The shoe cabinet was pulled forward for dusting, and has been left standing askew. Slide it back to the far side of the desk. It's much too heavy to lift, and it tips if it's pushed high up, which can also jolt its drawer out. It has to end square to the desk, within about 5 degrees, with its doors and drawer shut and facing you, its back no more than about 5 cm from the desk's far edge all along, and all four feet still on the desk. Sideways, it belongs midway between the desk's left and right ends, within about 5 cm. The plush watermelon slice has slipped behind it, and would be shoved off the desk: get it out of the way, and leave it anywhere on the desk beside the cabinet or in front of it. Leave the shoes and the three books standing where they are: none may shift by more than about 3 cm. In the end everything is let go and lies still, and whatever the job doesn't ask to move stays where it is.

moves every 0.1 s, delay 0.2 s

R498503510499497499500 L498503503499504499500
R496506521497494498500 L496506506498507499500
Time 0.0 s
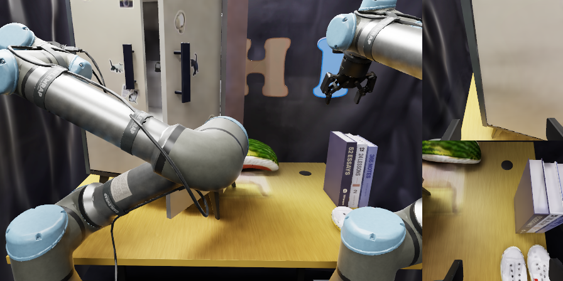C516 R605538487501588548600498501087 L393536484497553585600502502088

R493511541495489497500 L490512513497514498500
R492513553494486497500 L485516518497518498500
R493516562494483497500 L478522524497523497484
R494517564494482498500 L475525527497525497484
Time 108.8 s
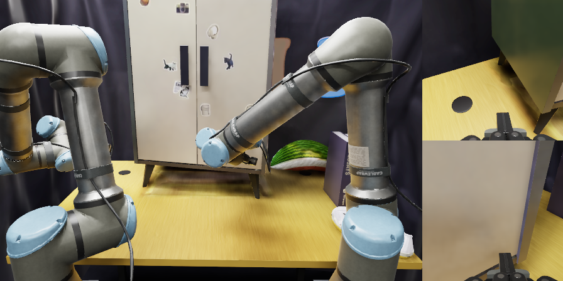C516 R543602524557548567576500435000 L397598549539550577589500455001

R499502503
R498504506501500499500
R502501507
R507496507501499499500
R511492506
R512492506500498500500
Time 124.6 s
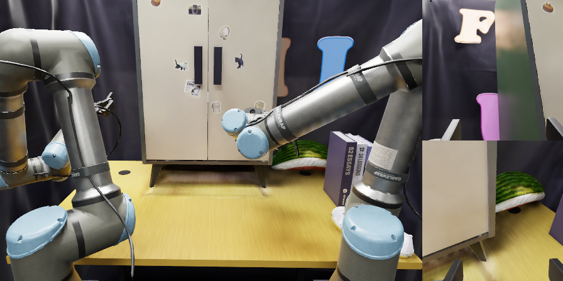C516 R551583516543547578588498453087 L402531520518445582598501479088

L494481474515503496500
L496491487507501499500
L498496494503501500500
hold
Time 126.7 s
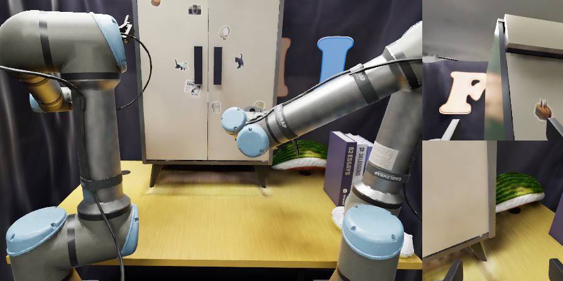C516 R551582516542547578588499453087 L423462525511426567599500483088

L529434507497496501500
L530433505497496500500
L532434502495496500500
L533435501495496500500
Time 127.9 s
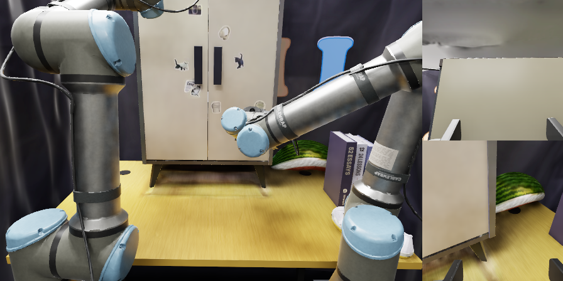C516 R551582516542547578588499453087 L454399535501444583600500499088

L500503518
L500501517
L500501516
L500501517
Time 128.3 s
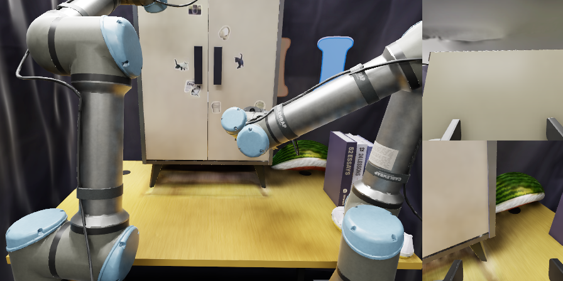C516 R551582516542547578588499453087 L455397543500447585600500500088

L500503518
L500503518
L501503516
L501502515
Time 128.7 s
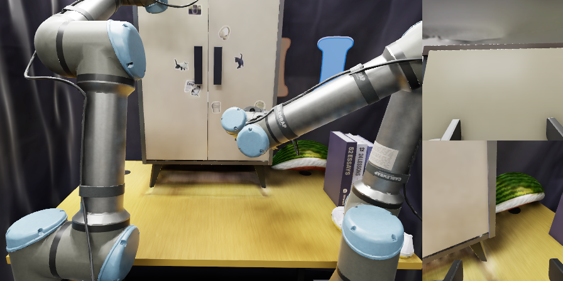C516 R551582516542547578588499453087 L455396548500447585600500500088

L501502513
L500503511
L500500500500500500500
L500500500
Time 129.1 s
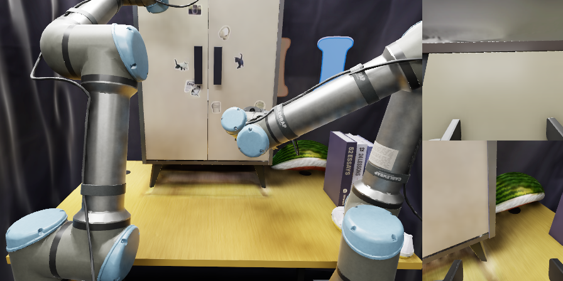C516 R551582516542547578588499453087 L455396550500446584600500500088

L500504497
L500502497
hold
hold
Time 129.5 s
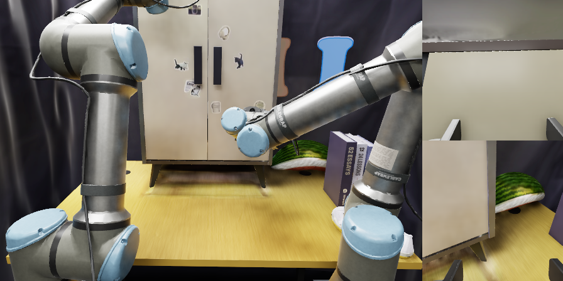C516 R551582516542547578588499453087 L455396550500446584600500500088

hold
L499506488
L497511476
L490526462
L484537458
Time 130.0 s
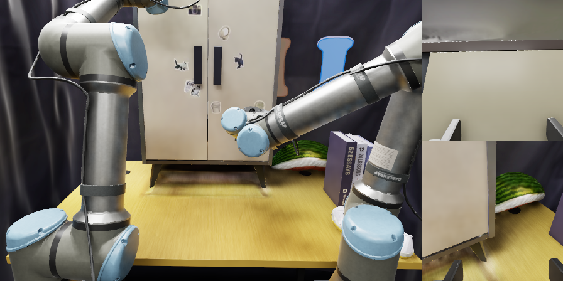C516 R551582516542547578588499453087 L455397548500446584600500500088

L476552461
L472557468
L470559474
L471556475
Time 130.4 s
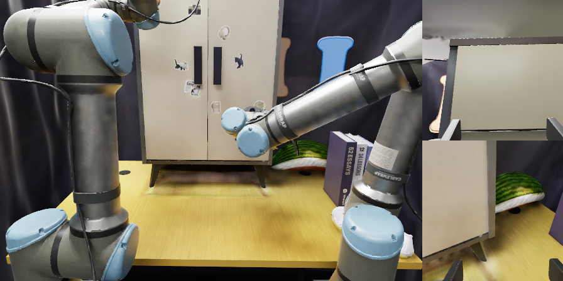C516 R551582516542547578588499453087 L449411534500446584600500500088

L478544480
L483534485
L492517493
L496508497
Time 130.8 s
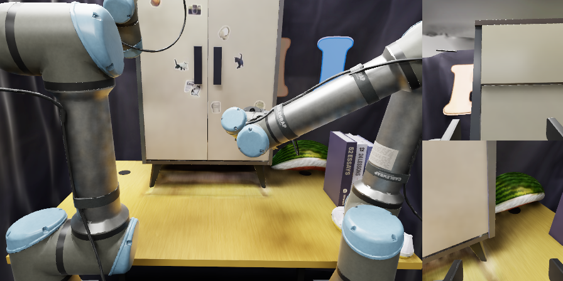C516 R551582516542547578588499453087 L440430526500446584600500500088

hold
hold
hold
hold
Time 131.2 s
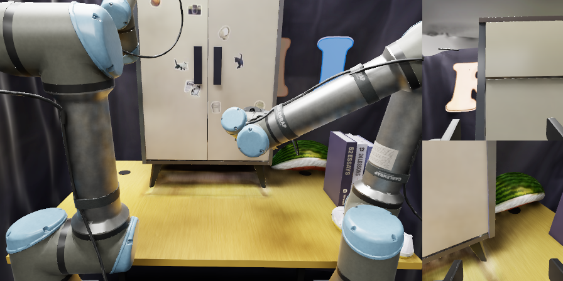C516 R551582516542547578588499453087 L438433524500446584600500500088

hold
hold
hold
hold
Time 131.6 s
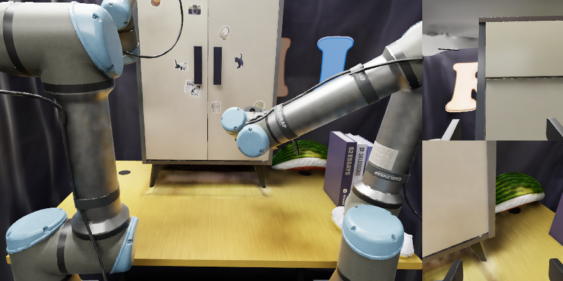C516 R551582516542547578588499453087 L438433524500446584600500500088

hold
hold
hold
hold
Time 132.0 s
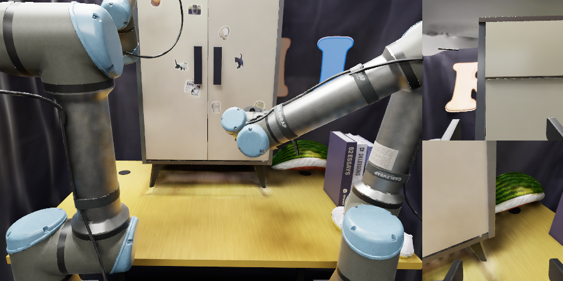C516 R551582516542547578588499453087 L438433524500446584600500500088

done
